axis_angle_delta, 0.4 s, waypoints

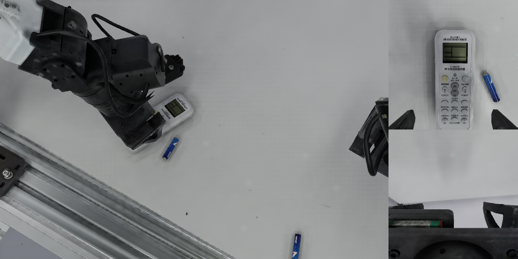R 248 -197 217, 73 6 -68, 0 100 9, 95. L 181 174 56, 30 -14 -94, -41 -91 0, 79. Camera -101 -81 703, 42 23 -88, 49 -87 1

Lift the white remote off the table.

right position: 0.0 0.0 0.0
left position: 0.0 0.2 0.0; rotation: 0.89 -0.44 0.07 0.7; gripper: 7.8
